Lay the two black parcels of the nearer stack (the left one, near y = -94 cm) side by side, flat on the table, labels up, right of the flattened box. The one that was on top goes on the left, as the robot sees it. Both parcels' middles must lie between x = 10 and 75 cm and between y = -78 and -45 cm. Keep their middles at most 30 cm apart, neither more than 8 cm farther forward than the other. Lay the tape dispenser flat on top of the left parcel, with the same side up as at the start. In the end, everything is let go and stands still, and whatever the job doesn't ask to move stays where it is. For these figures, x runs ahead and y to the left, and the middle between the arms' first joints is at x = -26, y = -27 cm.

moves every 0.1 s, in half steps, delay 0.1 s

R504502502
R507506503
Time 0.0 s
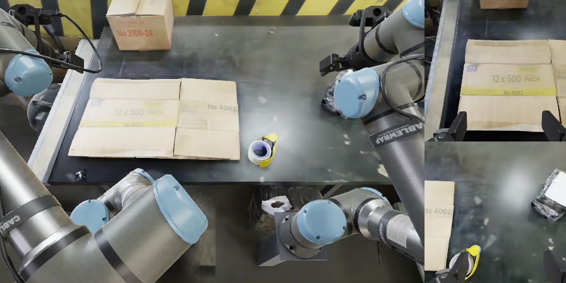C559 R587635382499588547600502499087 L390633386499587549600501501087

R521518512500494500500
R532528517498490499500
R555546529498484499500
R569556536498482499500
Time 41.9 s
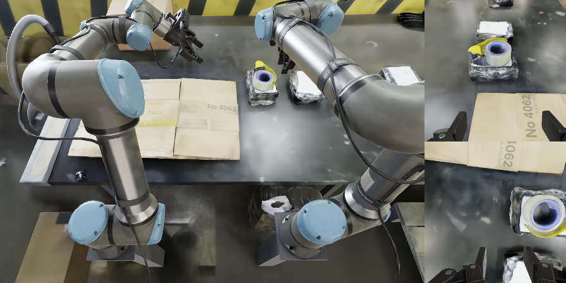C559 R564674430500600500488500599048 L488677455573568502501502400088

hold
hold
hold
hold
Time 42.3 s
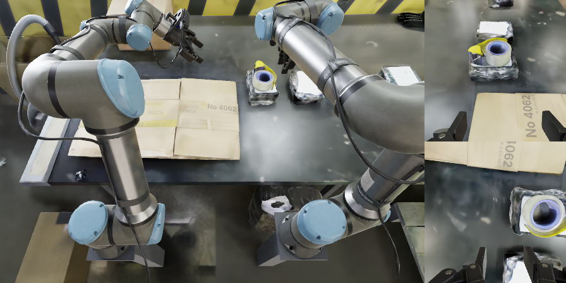C559 R564674430500600500488500599048 L488677455573568502501502400088

hold
hold
hold
hold
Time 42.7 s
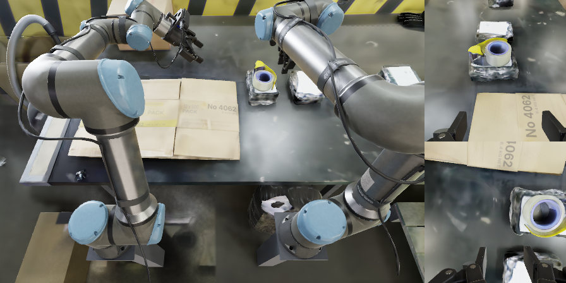C559 R564674430500600500488500599048 L488677455573568502501502400088

hold
hold
hold
hold
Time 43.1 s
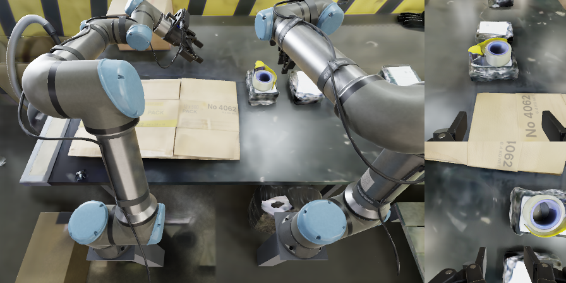C559 R564674430500600500488500599048 L488677455573568502501502400088

done
